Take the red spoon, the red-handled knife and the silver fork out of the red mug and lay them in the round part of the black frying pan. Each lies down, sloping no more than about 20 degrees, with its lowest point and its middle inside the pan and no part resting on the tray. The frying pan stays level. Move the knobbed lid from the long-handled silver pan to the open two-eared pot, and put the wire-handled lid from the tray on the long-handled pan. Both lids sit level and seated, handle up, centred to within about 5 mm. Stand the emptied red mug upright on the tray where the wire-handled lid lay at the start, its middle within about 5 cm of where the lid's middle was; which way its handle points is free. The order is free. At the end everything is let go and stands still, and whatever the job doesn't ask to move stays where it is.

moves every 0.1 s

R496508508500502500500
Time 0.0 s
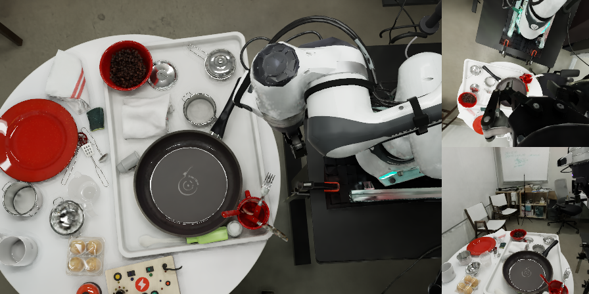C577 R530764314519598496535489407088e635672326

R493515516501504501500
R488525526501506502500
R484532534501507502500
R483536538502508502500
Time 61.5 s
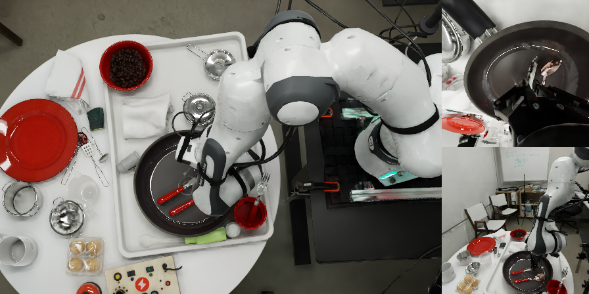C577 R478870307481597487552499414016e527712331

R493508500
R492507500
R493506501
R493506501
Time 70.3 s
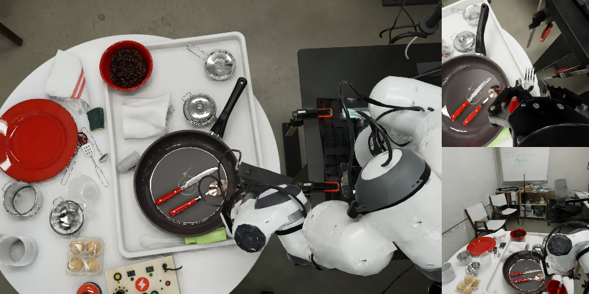C577 R524853299516588545595500468049e569694265

R497509503
R498506503499499500460
R499503502500499500460
R500501499500500500460
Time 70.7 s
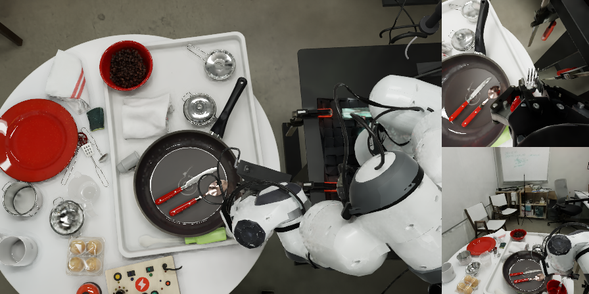C577 R523855300515588545595500468030e567695265

R500500498500500500465
R500499498500500500475
R500499498500500500476
R500499499500500500476
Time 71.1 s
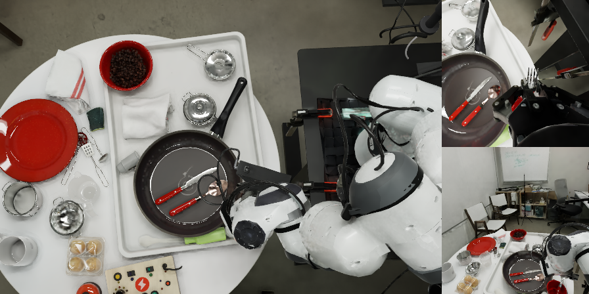C577 R523855300515588544595500469024e567695265

R501499499500500500476
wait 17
R502488505
R504477509
R505465513
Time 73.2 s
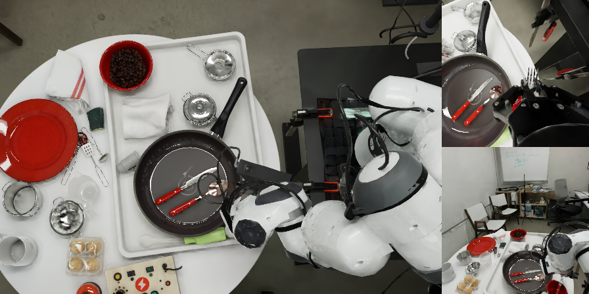C577 R523854301514588545595501468024e568695265

R508457514
R509449511
R509445508
R497452506496504500490
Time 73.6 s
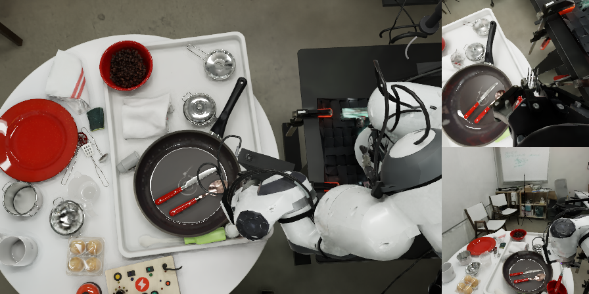C577 R523841306514588546595502469024e576686270

R486461505493508503490
R473482507491511505490
R463499511491513506490
R458511513491513506490
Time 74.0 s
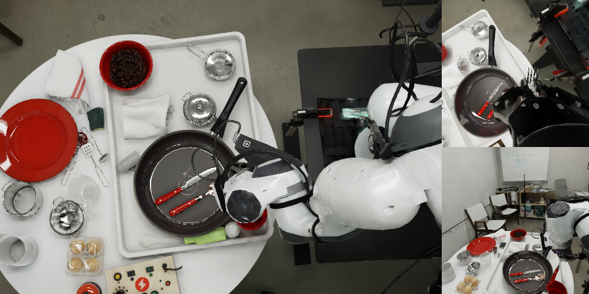C577 R518834307516592536590502457024e575679281

R450518513491513508490e455515509
R445522514492512508490
R444524514493512508490
R444526515493511508490
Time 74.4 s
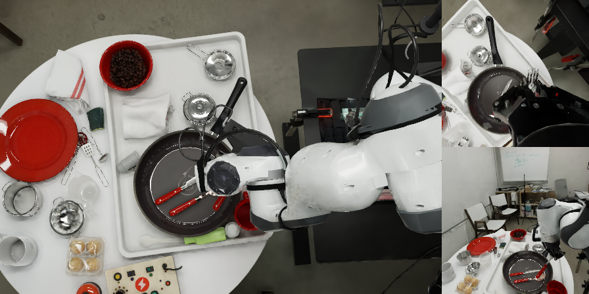C577 R507838310514596524582503443024e564681285

R444528515493511508490
R446529515493511508490
R447531515493511508490
R447533515493512508490
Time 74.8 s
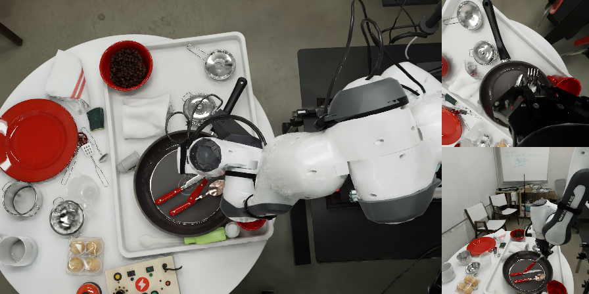C577 R494844314509599514573503431024e553687289

R450534514493511508490
R455540512493511508490
R460546511492512508490
R466548509493511508490e455539532
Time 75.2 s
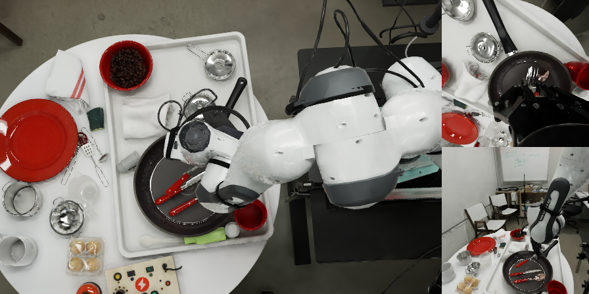C577 R483852317503600505562502421024e542693296

R472548508493510507490
R477545507494508506490
R480540505495507505490
R484532503497505504490
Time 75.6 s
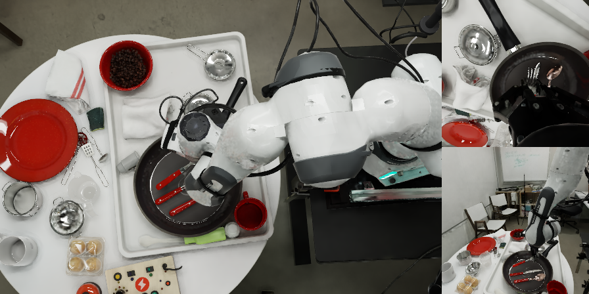C577 R478862319498600498553499415024e534701304

R487528501498502503490
R490525500
R492523499
R493522501
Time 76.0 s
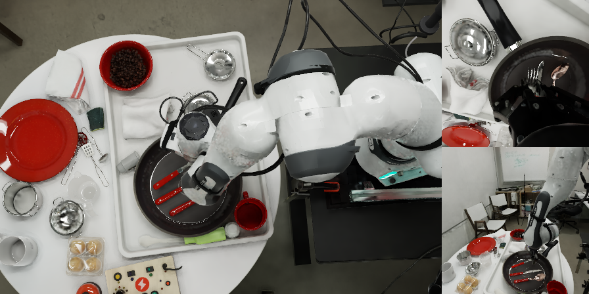C577 R476866318497600497551499414024e531705307

R494519501
R494519502
R495520502
R495520502
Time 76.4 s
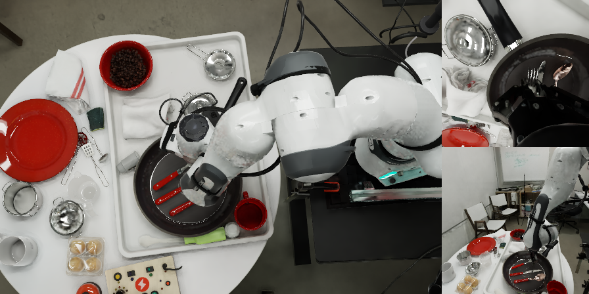C577 R476868318497600497551499414024e530707307

R495518502
R495515502
R495513502
R496511502
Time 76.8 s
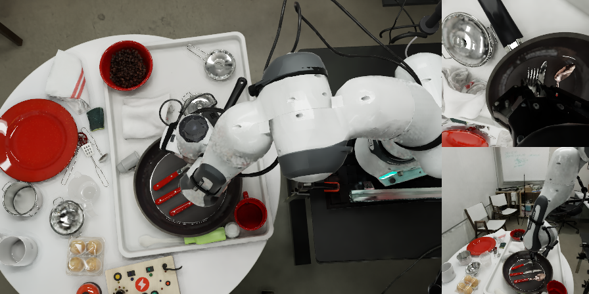C577 R476870318497600497551499414024e529708307

R496510502
R497510502
R497510502
R498508502
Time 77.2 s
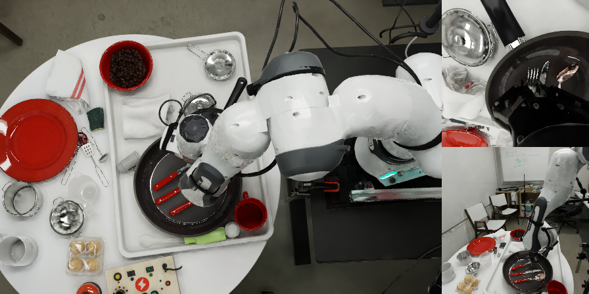C577 R475871319496600497552499415024e528709308

R498505501
hold
hold
hold
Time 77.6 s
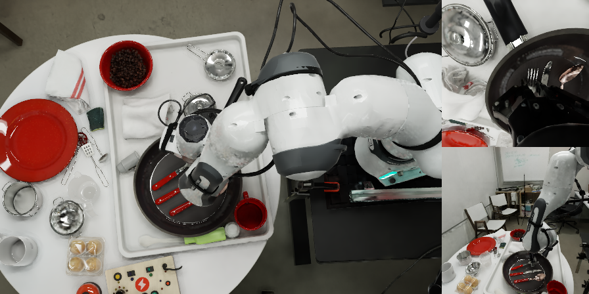C577 R475873319496600497552500415024e527711309

R502499499
R502499499
R502499500
R502499500
R502499500
R502499500
R502499500
R502499500500500500515
R502499500500500500515
R502499500500500500515
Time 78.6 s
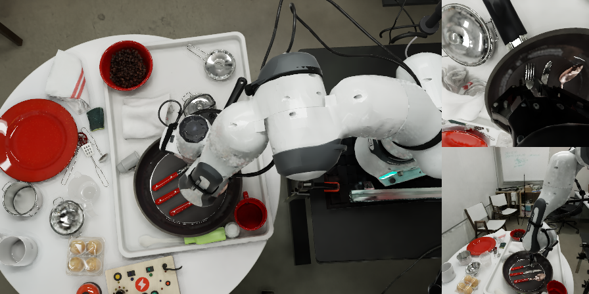C577 R475873319496600497552500415035e527711309

R501499500500500500507
hold
hold
hold
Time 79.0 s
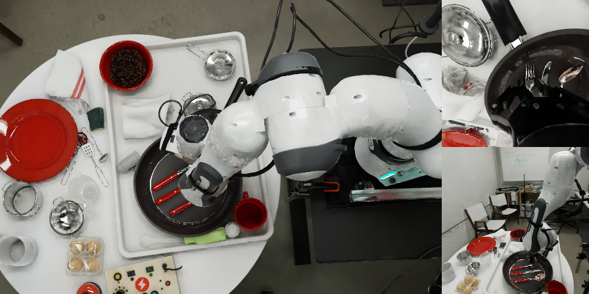C577 R475873319496600497552500415038e528710308

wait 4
R502486500
R503473499
R512458489500502500500
R521445480500503499500
R531450469500504498500
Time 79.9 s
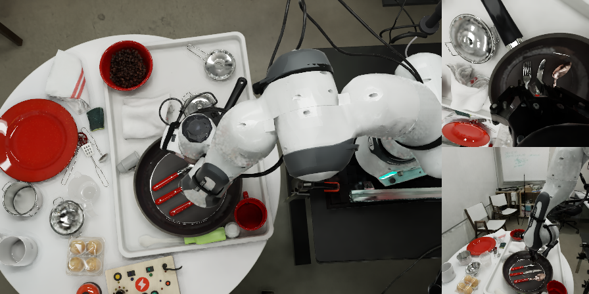C577 R476864317494600498552501415038e532704306

R538458462500506497500
R541467460500506496500
R532479473500505496500
R530482476500506497500
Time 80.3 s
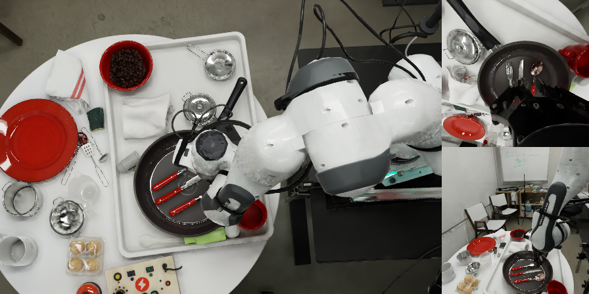C577 R486855306495600499549501413038e541694299

R528483476499507497500
R530481472500507497500
R522484477500506498500
R524482473500506498495
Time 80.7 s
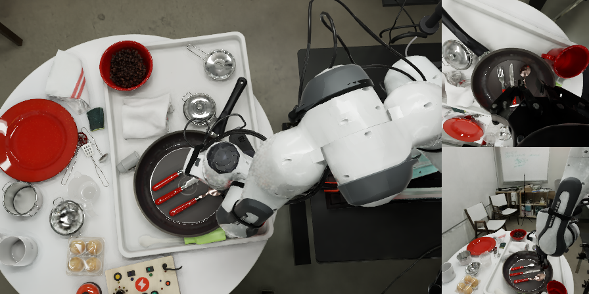C577 R493852299496600499546501411037e547690295

R526482471499506498495
R529480468499507498500
R523484476499506498500
R524485473499506498500
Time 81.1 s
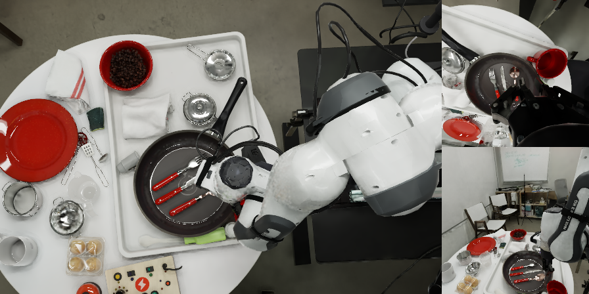C577 R500848291497600500543501410033e553686290

R526487471499507498500
R530487467500507498500
R523490474500506498500
R523492474500506498500
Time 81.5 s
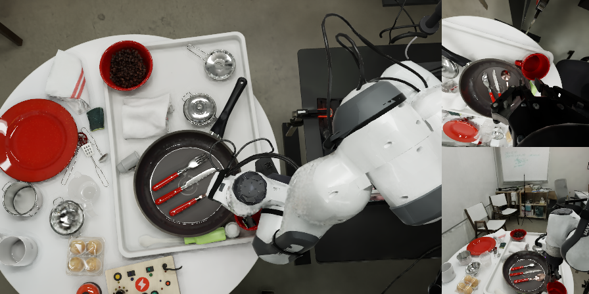C577 R507846284498600500539501408033e559683287

R520495477499506498500
R518496479499506498500
R516497480499505498500
R514497481499505498500
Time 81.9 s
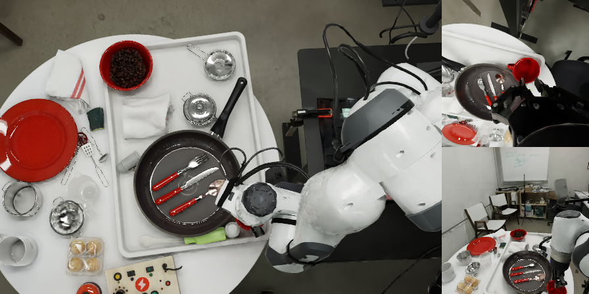C577 R513846278499600501536501407033e563682284

R510497484499504499500
R509497486499504499500
R507497487499504499500
R507498487499504499500
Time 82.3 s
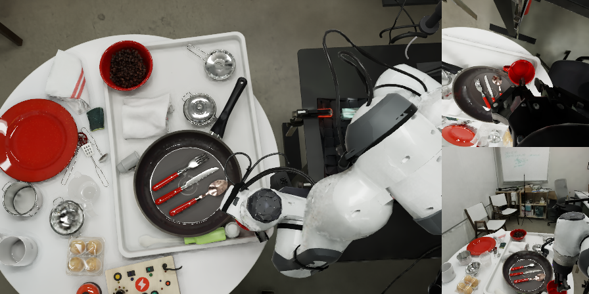C577 R516846275499600501535501406033e564682283

R507498487499504499500
R508498486499503499500
R507498487499503499500
R505498489499503499500
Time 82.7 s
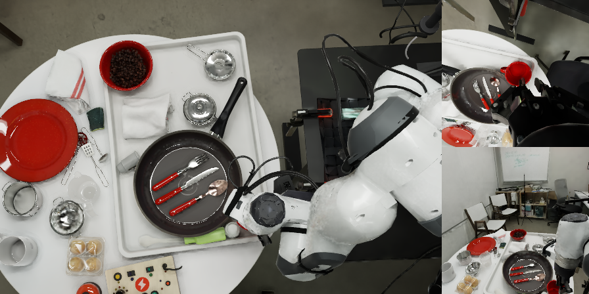C577 R518846273499600501534501406033e565682282

R503498492499503499500
R501498493499503499500
R501498494
R501498494
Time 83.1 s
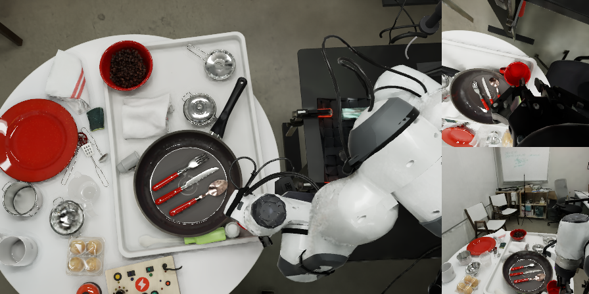C577 R518846272500600501533501406033e566682282

R500498494
R500498495
R500499497
hold
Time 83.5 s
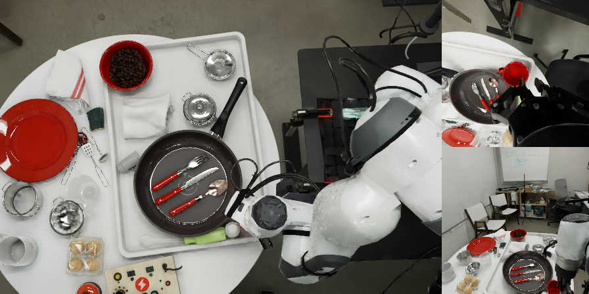C577 R519845271500600500531500405033e566682282

hold
hold
hold
hold
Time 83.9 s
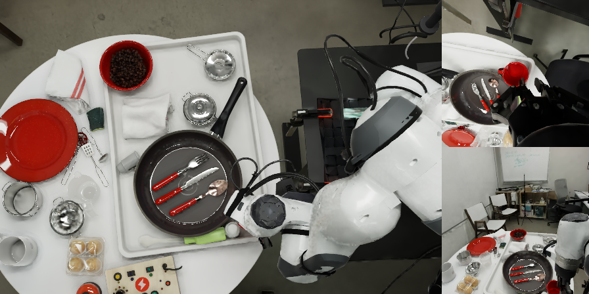C577 R519845271500600500531499405033e566682282

hold
hold
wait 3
R500511500
R500522499
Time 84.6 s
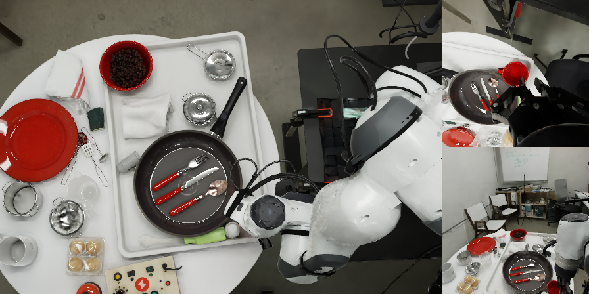C577 R519846270501600499531499405033e566682282

R499533498
R497540499
R494539501
R494536502
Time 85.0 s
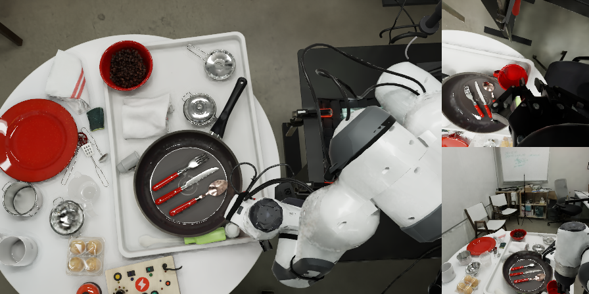C577 R520852269502600499532498405033e560687280

R495531502
R496526501501501503500
R496519501501501503500
R497516502
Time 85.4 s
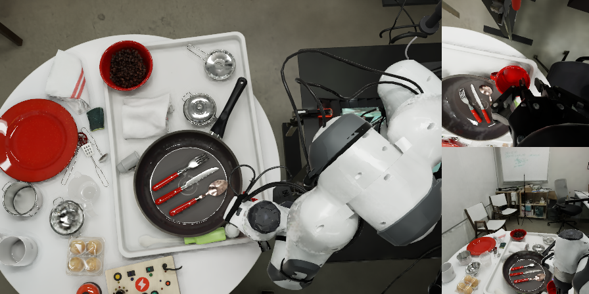C577 R519860269502600499532499405033e552693279

R497514502
R498513502
R498511503
R498512503
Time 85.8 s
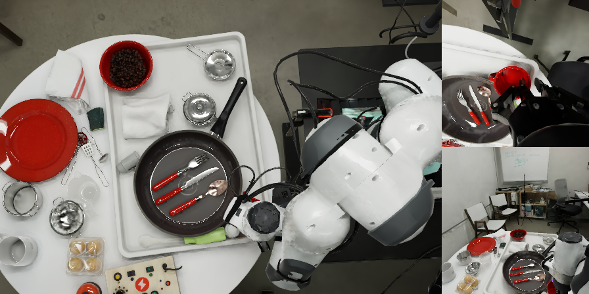C577 R519862269502600499532499405033e550696279

R499512503
R499510503
R499508503
R499506502
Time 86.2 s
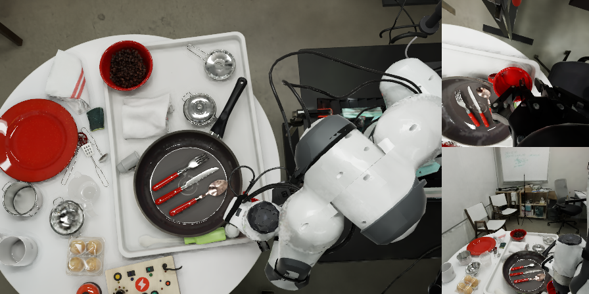C577 R519864270502600499532499405033e548698280

R499504502
R499504502
R499503501
R499502501500500500467
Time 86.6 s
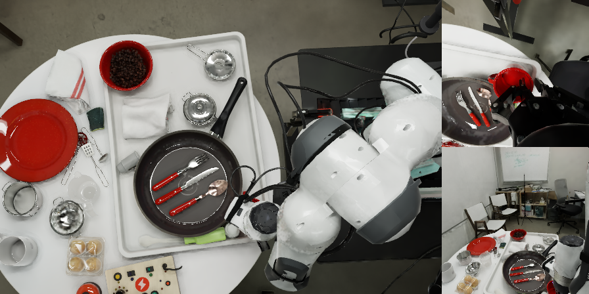C577 R519865270500600500531500405031e546699280

R499500500500500500467
R500499500500500500471
R500499500500500500481
R501499500500500500491
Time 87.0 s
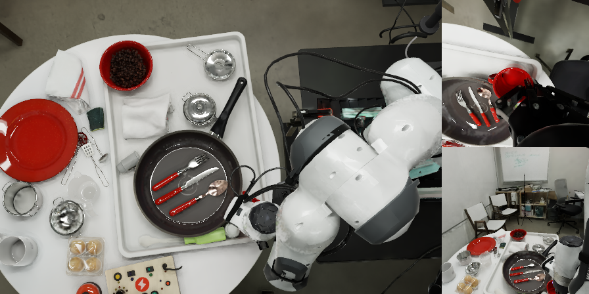C577 R518865270500600500531500405008e546699280

R501499500500499500492
R501499500500499500492
hold
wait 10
R504487500
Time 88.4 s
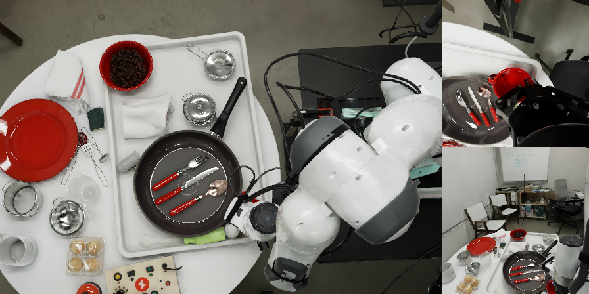C577 R518865270500600500532500405008e546699280

R507475501
R511459501
R514446499
R516438500499502499493
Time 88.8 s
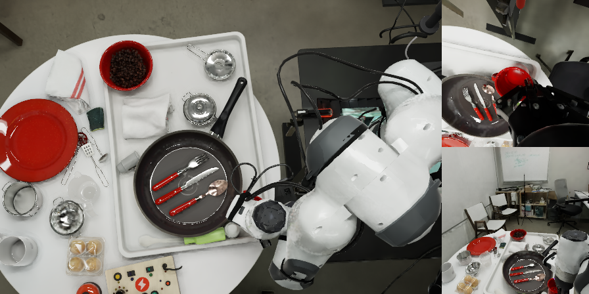C577 R519858271499600502533502406007e554693279

R516434502498502499493
R508447515499502498493
R499461528499502498493
R491474535499503498493
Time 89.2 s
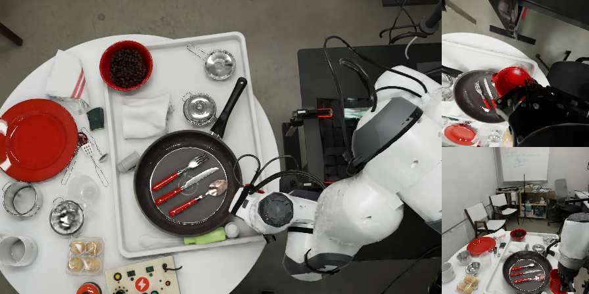C577 R520844276498600502534502406007e567681282

R484485540500503498493
R479491540
R476494540
R481495528
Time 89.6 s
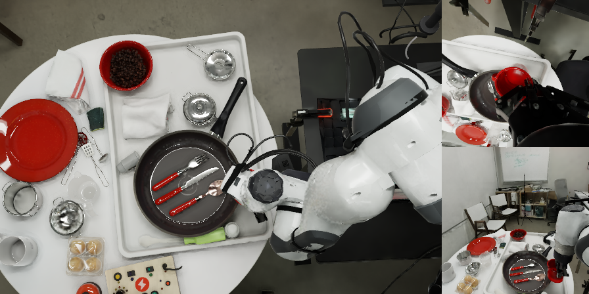C577 R515843287498600503531504405007e566680287

R479495528
R476495528
R471495532499499499493
R474496525
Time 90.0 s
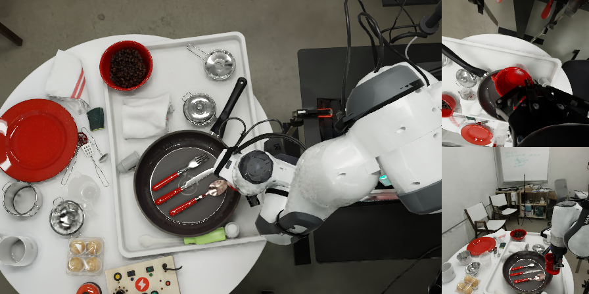C577 R510842298499600504531504405007e562679292

R473497527
R472498529
R469499535500500500493
R473500529
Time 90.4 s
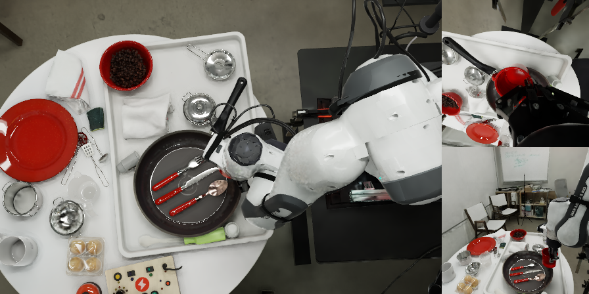C577 R504841307498600504531504405007e559680295

R472501532
R471502533
R467501537501499499493
R472501530
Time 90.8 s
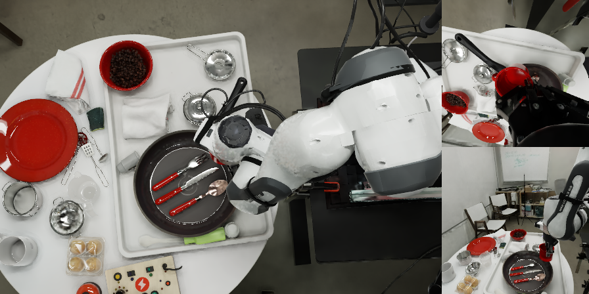C577 R498841317498600504531505405007e555681298

R471501532
R470501534
R467501539501499499493
R472501532
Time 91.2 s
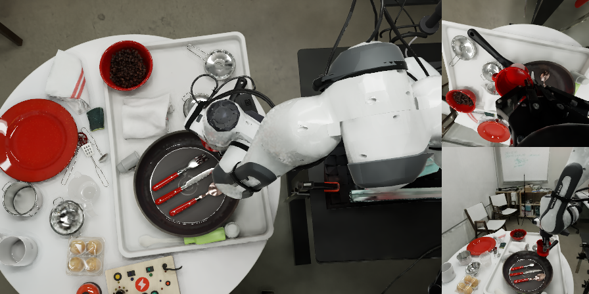C577 R492841326498600505531506405007e552683301

R471501534e484510512
R470501535e483511513
R467500540501499499493
R472500531
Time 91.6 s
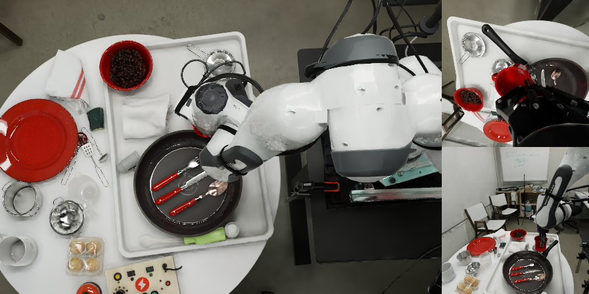C577 R487841335498600506531506405007e548685304

R472501533
R471501535501499499493
R468501540
R472500534
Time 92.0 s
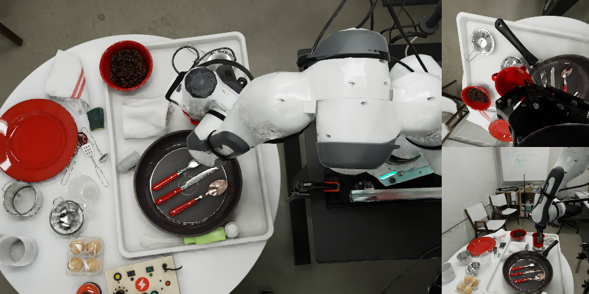C577 R480841345497600506531507405007e544688308

R471500536502499499493
R470500538
R468500542e482517515
R473501534
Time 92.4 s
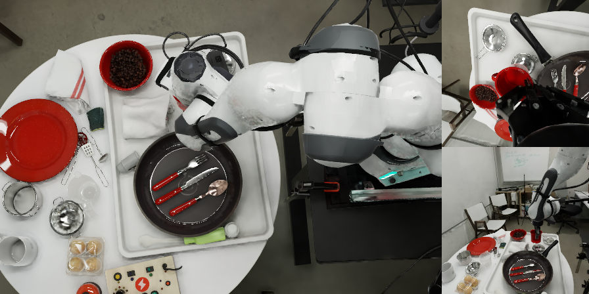C577 R474841355497600508531508405007e541691311

R472501537501499499493
R471501537
R467501539501499500493
R472501531
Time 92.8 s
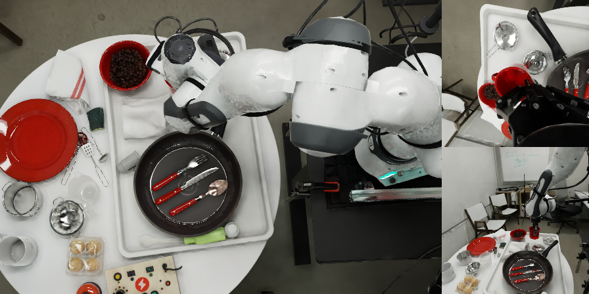C577 R468841366496600509530509405007e537694316

R472508532
R472515533
R471518534501498499493
R475530529
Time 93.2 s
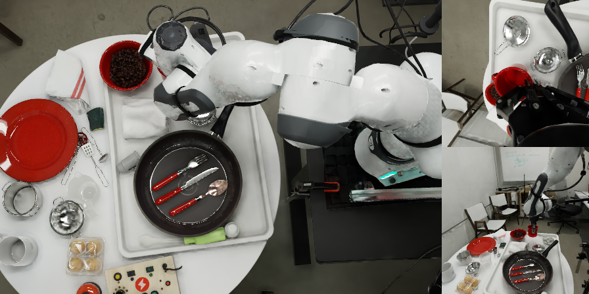C577 R463844375496599509530510405007e533700320

R480537521
R484539512
R486537507
R486531505
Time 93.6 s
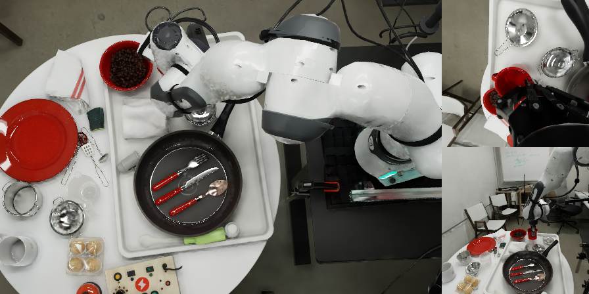C577 R462854378498600509531509405007e528708324

R485524505
R486516506
R486512506
R487510506
